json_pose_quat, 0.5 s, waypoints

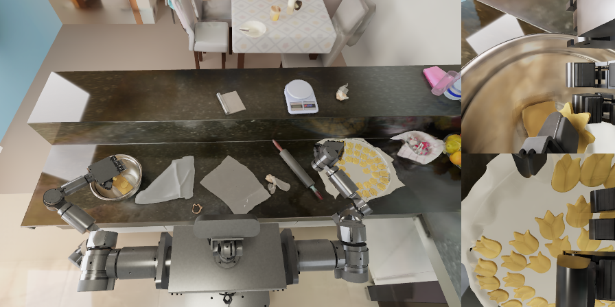R 547 -595 49, -33 -9 -94, -39 92 5, 59, tips -59 -58 142, -75 -126 141, -50 -143 139, -6 -90 63. L 455 565 126, 11 37 -92, 92 -40 -5, 5, tips -57 98 110, -55 110 109, -29 126 115, -11 105 33. Camera -102 6 1257, 50 -3 -86, -4 -100 2
{"right": {"position": [0.547, -0.595, 0.049], "rotation": [0.171, 0.198, -0.965, 0.010], "gripper": 0.059, "thumb": [-0.059, -0.058, 0.142], "index": [-0.075, -0.126, 0.141], "middle": [-0.050, -0.143, 0.139], "ring": [-0.006, -0.090, 0.063]}, "left": {"position": [0.455, 0.565, 0.126], "rotation": [0.129, -0.822, -0.534, -0.149], "gripper": 0.005, "thumb": [-0.057, 0.098, 0.110], "index": [-0.055, 0.110, 0.109], "middle": [-0.029, 0.126, 0.115], "ring": [-0.011, 0.105, 0.033]}}

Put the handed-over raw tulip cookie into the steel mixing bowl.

{"right": {"position": [0.547, -0.594, 0.043], "rotation": [0.175, 0.199, -0.964, 0.011], "gripper": 0.061, "index": [-0.074, -0.124, 0.141], "middle": [-0.049, -0.142, 0.138], "ring": [-0.006, -0.090, 0.064]}, "left": {"position": [0.461, 0.570, 0.062], "rotation": [0.127, -0.821, -0.538, -0.142], "gripper": 0.004, "thumb": [-0.057, 0.098, 0.111], "index": [-0.055, 0.109, 0.109], "middle": [-0.028, 0.125, 0.115], "ring": [-0.011, 0.105, 0.032]}}
